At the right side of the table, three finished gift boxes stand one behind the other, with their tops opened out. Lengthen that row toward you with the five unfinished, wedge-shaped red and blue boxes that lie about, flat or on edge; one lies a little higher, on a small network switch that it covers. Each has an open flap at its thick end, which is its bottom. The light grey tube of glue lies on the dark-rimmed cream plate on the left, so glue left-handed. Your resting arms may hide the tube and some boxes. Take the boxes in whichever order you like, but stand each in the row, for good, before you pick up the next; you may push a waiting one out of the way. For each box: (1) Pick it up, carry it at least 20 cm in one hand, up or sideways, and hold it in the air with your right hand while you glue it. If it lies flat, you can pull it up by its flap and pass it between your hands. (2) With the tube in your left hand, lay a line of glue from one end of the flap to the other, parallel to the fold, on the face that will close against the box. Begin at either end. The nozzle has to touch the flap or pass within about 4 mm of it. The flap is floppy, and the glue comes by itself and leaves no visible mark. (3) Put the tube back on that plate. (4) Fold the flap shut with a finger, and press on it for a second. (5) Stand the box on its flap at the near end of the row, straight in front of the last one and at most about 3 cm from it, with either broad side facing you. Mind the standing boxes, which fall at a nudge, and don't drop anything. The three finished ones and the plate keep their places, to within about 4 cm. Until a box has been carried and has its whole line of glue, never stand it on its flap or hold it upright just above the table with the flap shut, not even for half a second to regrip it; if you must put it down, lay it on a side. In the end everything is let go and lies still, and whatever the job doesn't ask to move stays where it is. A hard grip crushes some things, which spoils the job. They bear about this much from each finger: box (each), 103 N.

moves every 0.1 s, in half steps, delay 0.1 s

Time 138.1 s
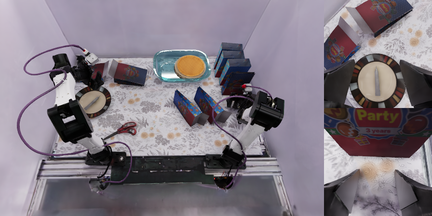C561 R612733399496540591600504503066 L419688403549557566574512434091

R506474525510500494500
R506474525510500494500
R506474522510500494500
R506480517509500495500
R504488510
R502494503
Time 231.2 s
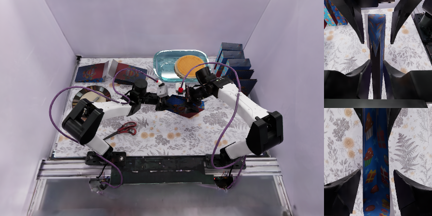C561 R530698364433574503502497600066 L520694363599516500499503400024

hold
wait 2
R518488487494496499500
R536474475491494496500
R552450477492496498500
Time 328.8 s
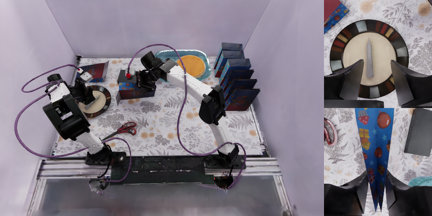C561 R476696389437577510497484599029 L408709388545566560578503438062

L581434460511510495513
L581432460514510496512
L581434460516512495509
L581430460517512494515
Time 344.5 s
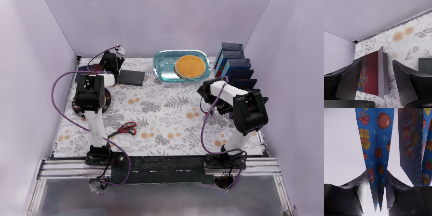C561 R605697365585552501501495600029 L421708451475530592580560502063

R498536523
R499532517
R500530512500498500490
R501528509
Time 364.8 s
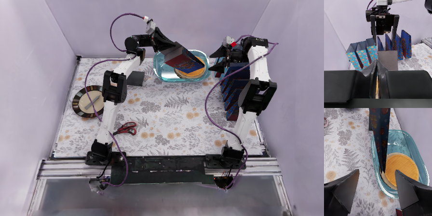C561 R562671414405526520516484597069 L519650423596478483487518402002

L503492498
L502494499
L500494500
L498494501
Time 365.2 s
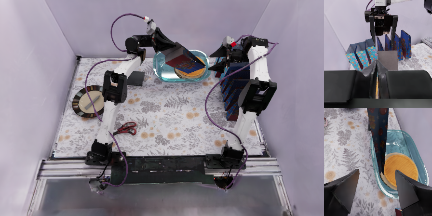C561 R562671414405526520516484597069 L519650422596478483487519403002

L498494501
L499494503
L499496503
L499496503
L499494503
L499496503
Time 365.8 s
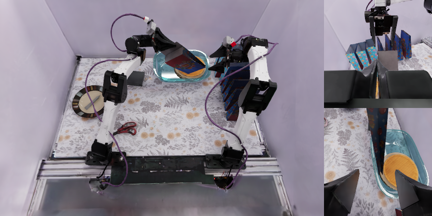C561 R562671414405526520516484597069 L519650422596478483487519403002

L498496501
L498496501
hold
hold
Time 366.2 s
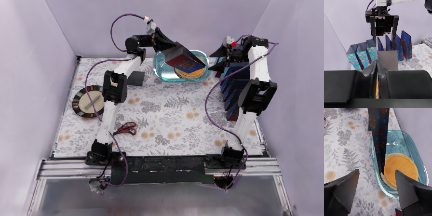C561 R562670414406526520516483597069 L519650422596477483487519403002

R501504502
R501504502
hold
R490506518505498497500
R480510536509498492500
R455516542509496492500
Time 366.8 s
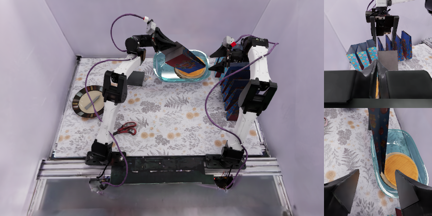C561 R562671414406527521516483597069 L519650422596477483487519403002

R438520541510496494500
R442518531507496496500
R448514523505498497500
R461498521509500499500
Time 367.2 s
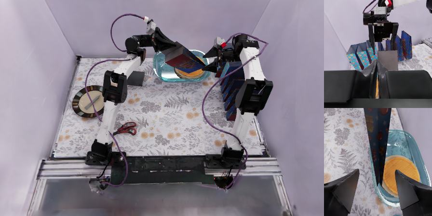C561 R553675417406529518513482598069 L519650422596477483487519403002

R465498515507502500500
R466498514507500500500
R471496513507500500500
R475496513507500500500
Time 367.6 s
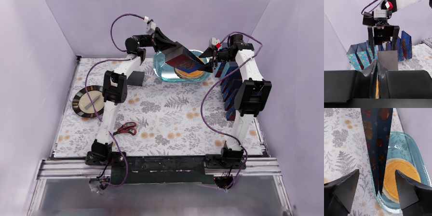C561 R548676419406529518513481597069 L519650422596477483487519403002

R479500508
R478498506504500500500
R475496506
R475496506504498500500
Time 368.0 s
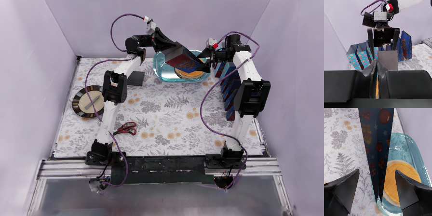C561 R546677419406529518513481597069 L519650422596477483487519403002

R480498503
R487496506
R493496504
R493494504
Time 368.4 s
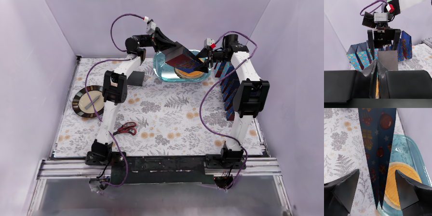C561 R544678419406529518513482597069 L519650422596477483487519403002

R493494504
R495494503504498500460
R495496503504498500460
R497496502503498501460
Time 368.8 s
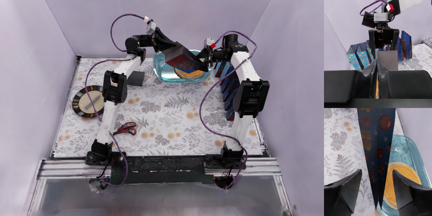C561 R544678419406529518513481597045 L519650422596477483487519403002

R497496502504498500469
R497496502504498500471
R498496501503500501472
R498496501502500499472
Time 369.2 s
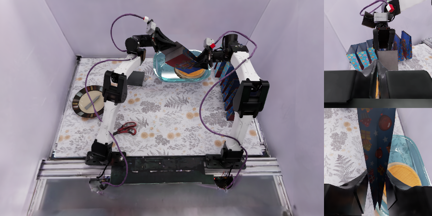C561 R543677419406530518513481597029 L519650422596477483488519403002

R498496501
R498496501
R498496501
R498496501
R498496501
R498496501
R498496501
R498496501
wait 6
L500502500500500500530
L502502499500500500530
L500502500500500500526
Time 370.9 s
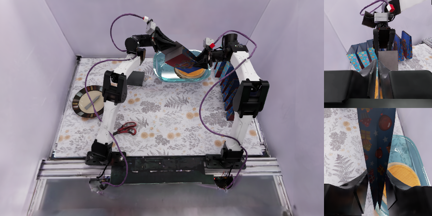C561 R543677419406530518512480597029 L519649422596477483488519403017

R506500501
R509500504
R509500504
R508500502
R504502500 L480496498
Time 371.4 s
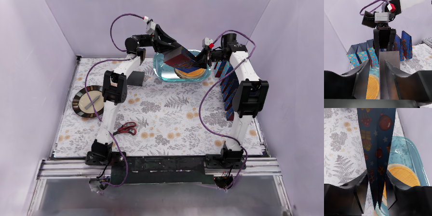C561 R542677419406530517512480597029 L519649422596477483488519403031

R504502500 L460488496498502501500
R504502500 L436490511499498503505
R504502500 L416494528500492504505
L413504542504488507500
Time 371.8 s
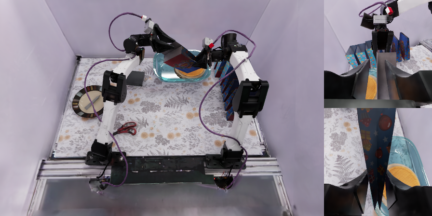C561 R542677419406530518512480597029 L516647422596476483487518403034

L414538544497480514506
L423560536494476520506
R498502497 L431570526492474521505
R492506491499500494490 L428550509499474522505
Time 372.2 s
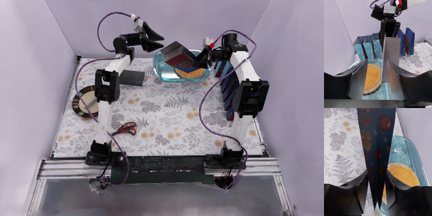C561 R543677419406530518512480597029 L502653428598482497499509400041

R487508487497502488490 L423544505504474521500
R481512481495502480490 L418560501499474522500
R485510483495504480490 L434560508500480519500
R468506471497500476490 L435570505496482517500
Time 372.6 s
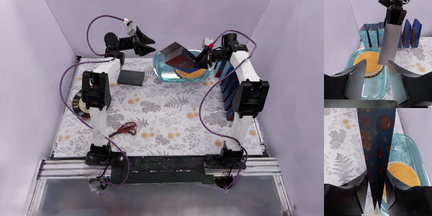C561 R542678418408535519512481597029 L491657426599490511511508401045

R457500461500500474490 L434574503494482518500
R448494450503498470490 L424582495490478518500
R456496455500498474490 L432560497493480516500
R454516456496498474490 L430554494495480515505
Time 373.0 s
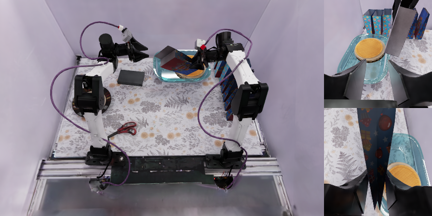C561 R536675414411542518508476597029 L484665425598497520520504402045

R455540462489500471490 L429558492495482515505
R446552463488500470490 L422572487491480515500
R453548466489500474490 L433562490492484514500
R450546468489502474490 L432560488492484514500
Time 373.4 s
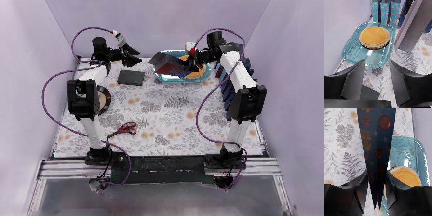C561 R526676407416552514501475597029 L472673424594506533533501406050

R452546468489504474490 L431558484493484516500
R444550466488504472490 L424562479492482517500
R453544473489502479490 L434552484494486513500
R452546476491504477490 L433550483494488513500
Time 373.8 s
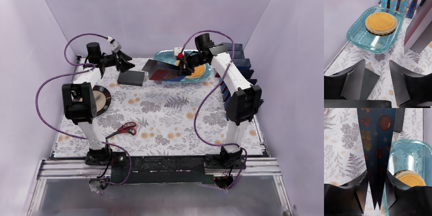C561 R519679403420559511497477597029 L464679422590514542542499409050

R453548482490506476490 L434554480492488514500
R445554482490506473490 L423560475491486515500
R450550488491504477490 L437546478494488513500
R445558487490504476490 L439546477494490513505
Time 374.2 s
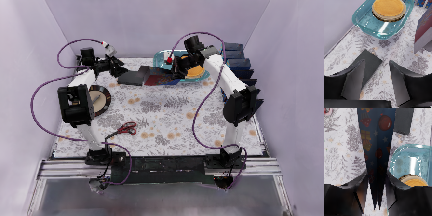C561 R509681398426566509492478597029 L452687419583525550552498415050

R448564488489508474490 L438546475492490514505
R439566486488508472490 L426552471491488515500
R450560488490508476490 L438544475493490511500
R449558487491508477490 L438544472491492512500
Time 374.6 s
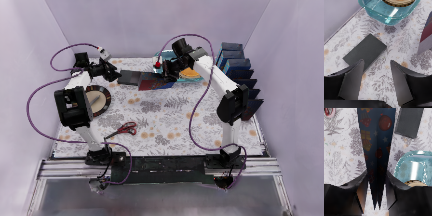C561 R502685395431572507490481598029 L443693416577533555559499419054

R450556488493508476490 L439544470491492512500
R441554487495508477490 L430546466490490514500
R449550489496508479490 L440536471493492511500
R458550486496506482490 L442536467492494510500
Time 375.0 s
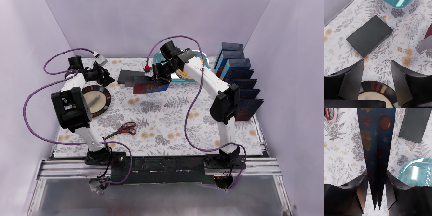C561 R493688393436576506489483598029 L433699412569543558565499424054

R470544490497508483490 L443538465490494511500
R470536493499506484490 L433544459488492512500
R475536497501506486490 L444536466492494510500
R481536495499506487490 L446536465492494510500
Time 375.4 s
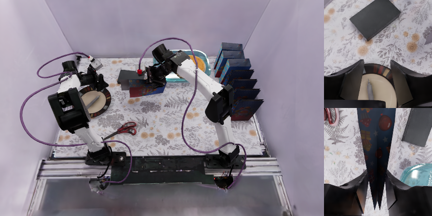C561 R488689390439579507488482598029 L422705406560553560571500429054

R490540499495506489490 L445536464492496510500
R498538504496506490490 L434540458490492511500
R498536508496506490490 L447532467493494507500
R498536508498506492490 L453532470491496505500
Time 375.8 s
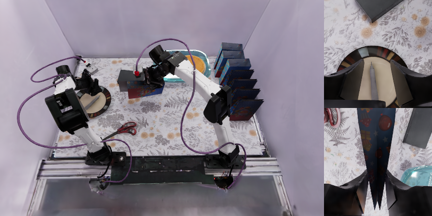C561 R487690389441580507488483598029 L412710401552561560575502434054

R497532507498506492490 L461530475494498501500
R497522502499504494490 L461530475494498501500
R496508500 L461528479496498500500
R494500499 L471528483496498498500
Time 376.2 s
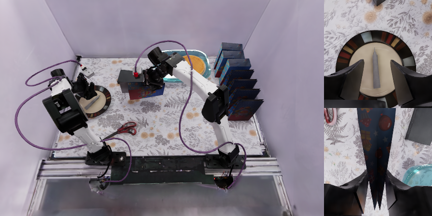C561 R487694390444583507490485598029 L406712397547565560577503436054

R494496499 L484526489497500495500
R498494501 L489528493496500493500
R498494501 L491530494498502492500
R498494501 L493532493496500490500
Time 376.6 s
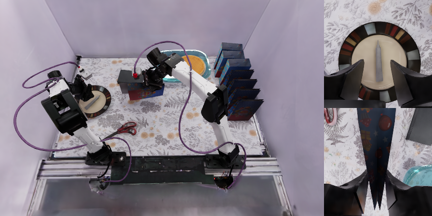C561 R487695390445583507490485598029 L403713395544567559578505437054

R498494501 L490534492496500490500
R498496501 L492536491495500489500
L494536494495500489500
L498532497497502488500
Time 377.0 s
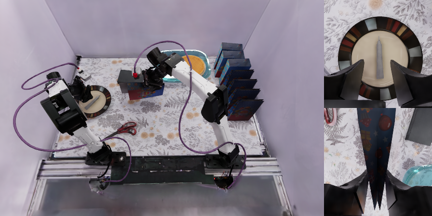C561 R486694390444583507490485598029 L401715394542569559578505438054

L502528499498502489500
L503524501500502488500
L503522501500502488500
L504520502500502488500
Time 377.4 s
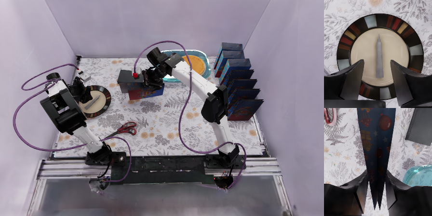C561 R486694390444583507490485598029 L400716393542569558578504438054

L504520502500502488500
L504516502500502488500
L506506506504502491500
L507496507506502494500
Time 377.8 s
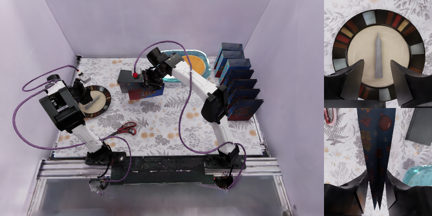C561 R486694390444583507490485598029 L400720393544570557579500438054

L507492507505502497500
L505494504
L502496503
hold
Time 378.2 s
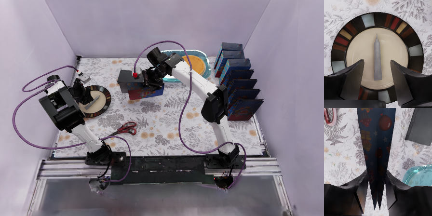C561 R486694390444583507490484598029 L401719393546568557578500438054

hold
hold
L498510508504498502491
L496524517505498504491
L499546514504496502486
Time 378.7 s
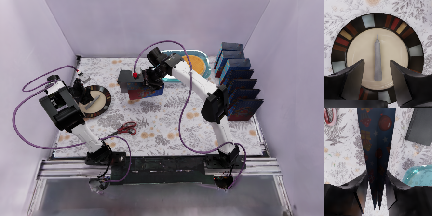C561 R486694390444583508490484598029 L401719393546567558578501438049

L502562511501496502492
L505568504497496499494
L507562503496498498500
L501538506
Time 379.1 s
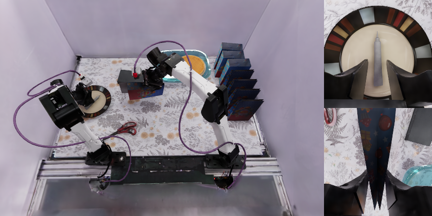C561 R486694390444583508490484598029 L401729393546567558579500438039

L500520507
L501508506
L502506503
L504506502
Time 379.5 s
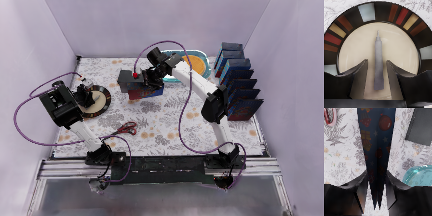C561 R486694390444582507490484598029 L400730394545567559579501438039

L504508500
L504508500497498499462
L503506498497498499462
L501504497497498499474
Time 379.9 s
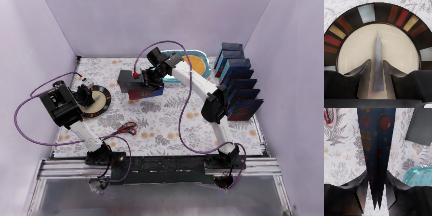C561 R486694390444582507490484598029 L401731394545567559579500439016

L499502498498498501485
L499502498498500501485
L499502498498500501485
L504486491494500499490
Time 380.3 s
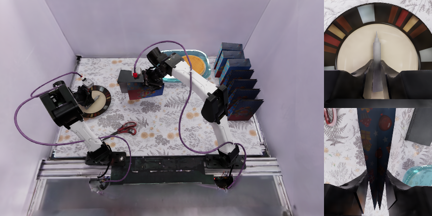C561 R486694390444582507490484598029 L401731394545567559579500439016

L509470485492500495490
L507434493498502497490
L507396500504502500490
L531374493515506502490
L557364481527510502490
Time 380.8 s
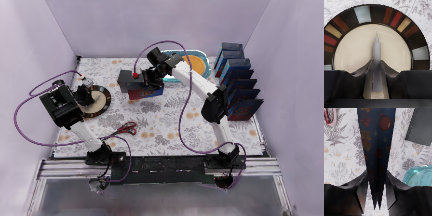C561 R486694390444583507490484598029 L403726393547567557579496439016

L578384463527512498490
L590412452523512491490
L584436453518510487490
L587436451518508487490
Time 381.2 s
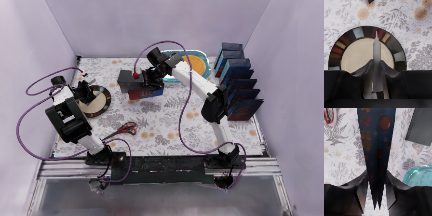C561 R486694390444583507490485598029 L412711388548562563576507436016

L595424448519506488490
L603412450520506490490
L605406454519504493490
L603412462515504493490
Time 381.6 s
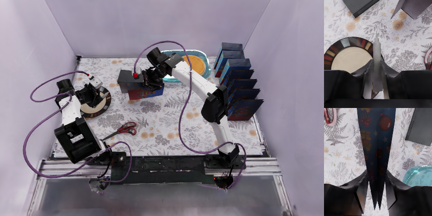C561 R486694390444583507490485598029 L428699380551554567573512433016

L599424470510504494490
L567452482504500495490
L535474492500494496490
L509488504499492498490
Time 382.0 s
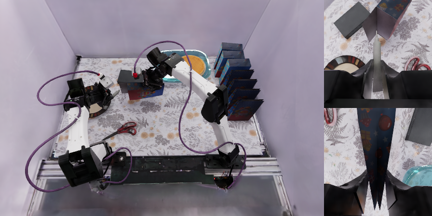C561 R486694390444583507490485598029 L442690375557549566569514429016

L504490510500492500490
L507486512504496502490
L507484512507498503490
L500484512508496502490
